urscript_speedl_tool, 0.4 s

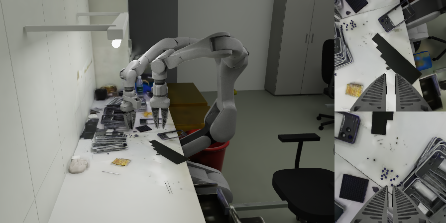R -231 755 1782, -1 100 0, -71 -1 -70, 11. L -36 639 1530, 1 100 6, 99 0 -15, 24. Camera 808, 0 34 94, 100 0 0

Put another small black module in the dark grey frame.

speedl(in_tool([-0.012, 0.010, 0.066, 0.01, -0.01, -0.03]), a=5) # right
rq_move(233) # right
speedl(in_tool([0.000, 0.000, 0.000, 0.00, 0.00, 0.00]), a=5) # left
rq_move(201) # left
